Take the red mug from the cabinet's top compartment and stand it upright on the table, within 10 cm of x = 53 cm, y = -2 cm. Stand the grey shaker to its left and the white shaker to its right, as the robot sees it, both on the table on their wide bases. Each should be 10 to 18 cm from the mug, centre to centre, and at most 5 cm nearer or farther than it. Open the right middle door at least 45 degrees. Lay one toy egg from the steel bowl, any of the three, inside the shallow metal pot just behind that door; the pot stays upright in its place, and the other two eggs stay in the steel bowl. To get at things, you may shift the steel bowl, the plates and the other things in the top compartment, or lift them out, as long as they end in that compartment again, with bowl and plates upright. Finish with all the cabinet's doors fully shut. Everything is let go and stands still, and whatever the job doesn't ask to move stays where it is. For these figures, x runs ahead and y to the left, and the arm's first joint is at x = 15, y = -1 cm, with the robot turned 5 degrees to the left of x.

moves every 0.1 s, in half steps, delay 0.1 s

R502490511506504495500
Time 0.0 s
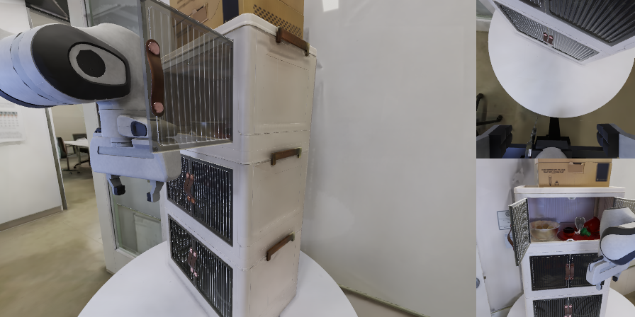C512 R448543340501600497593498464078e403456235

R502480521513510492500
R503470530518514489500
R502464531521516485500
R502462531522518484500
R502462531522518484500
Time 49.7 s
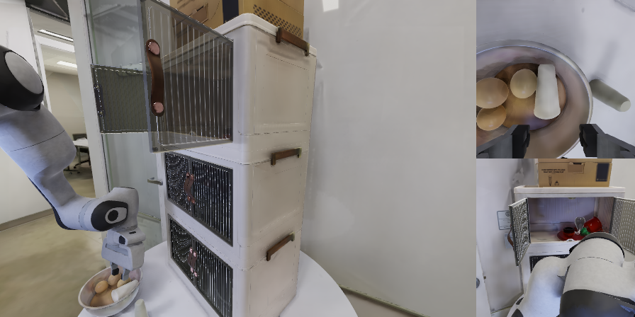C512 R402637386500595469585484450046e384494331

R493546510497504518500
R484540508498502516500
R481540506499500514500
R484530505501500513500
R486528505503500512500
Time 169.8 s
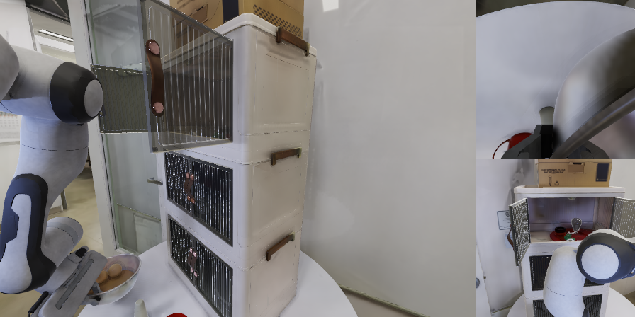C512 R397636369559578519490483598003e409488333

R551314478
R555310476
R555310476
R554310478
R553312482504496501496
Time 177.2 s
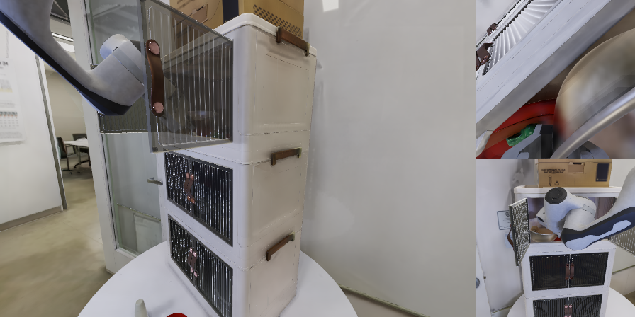C512 R462512410558571540486461591003e418450276

R525504506478494503496
R523502509479496502496
R521504515476494499496
R518504523473494500496
R514508528476494502496
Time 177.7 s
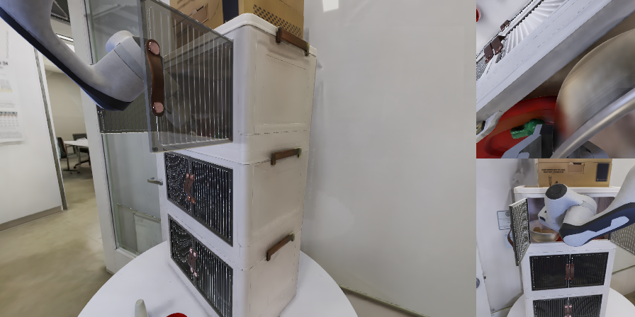C512 R465511408559574534484470594003e418450276

R509514529476496505496
R501520528477496508496
R498520526480496507496
R497520525485496507496
R498522523488496506496
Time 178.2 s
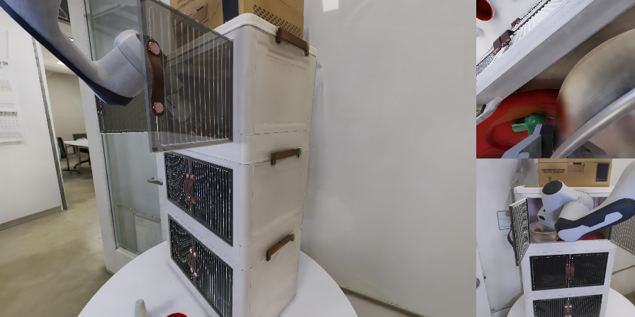C512 R467510408559576527483478596003e419450279

R496522522490496507496
R496522522490496507496
R495520521491496506496
R496520519492496504496
R496520512
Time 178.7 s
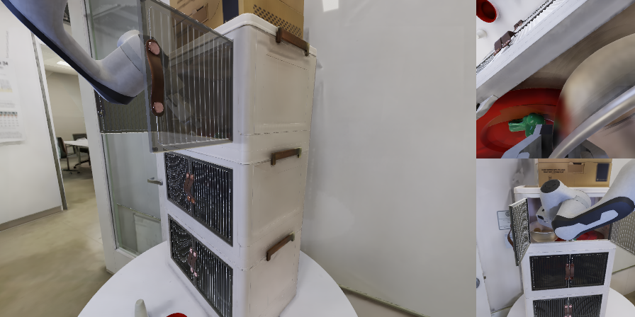C512 R467510410557578525482481597003e419451281

R499516504
R502514497
R507512490
R509508487
R511508486
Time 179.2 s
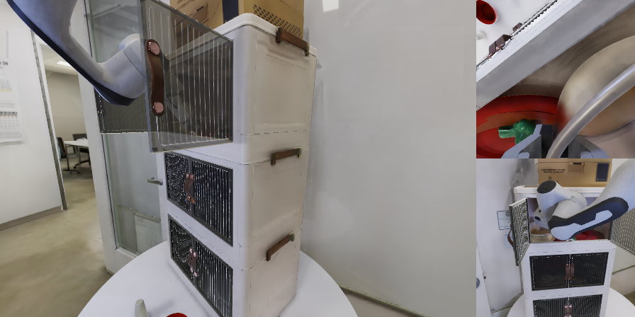C512 R465512413556579525481482597003e420451284

R511508486500502500520
R511508486500502500520
R511506486500502500518
R504498488
R498486489
R497484490
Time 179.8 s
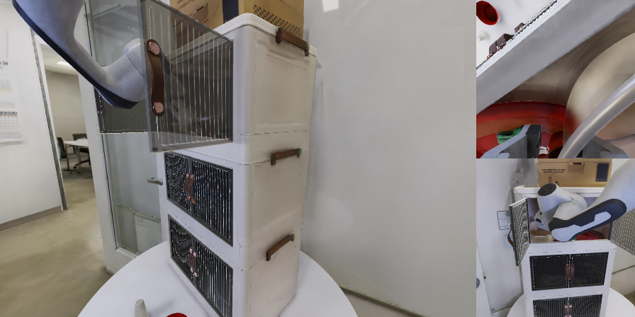C512 R467514412556580523482484597024e420452285

R497484490
R497486490
R497490490
R499494492
R499498494
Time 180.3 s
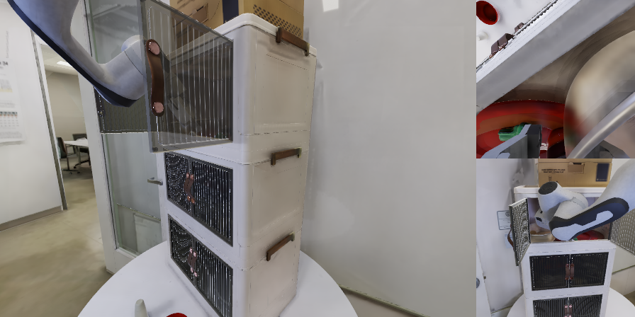C512 R466513411556579524482483597024e420451283

hold
hold
R504500505
R504500505
R502500504
